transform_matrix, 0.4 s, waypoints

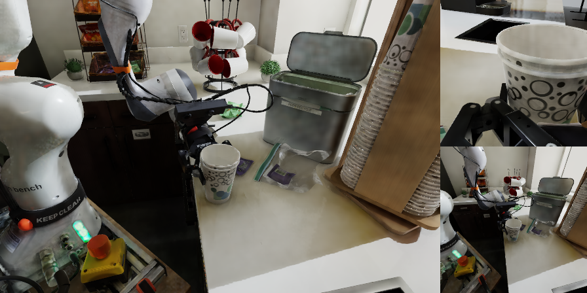R 255 -270 61, -47 -86 -22, -88 47 4, 75. Camera -80 -517 419, 68 49 -55, 59 -81 0
matrix: -0.074 -0.882 -0.465 0.255 -0.214 0.470 -0.857 -0.270 0.974 0.036 -0.223 0.061; gripper: 0.075

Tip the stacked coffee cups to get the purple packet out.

matrix: -0.094 -0.886 -0.453 0.256 -0.184 0.463 -0.867 -0.271 0.978 0.002 -0.207 0.061; gripper: 0.089
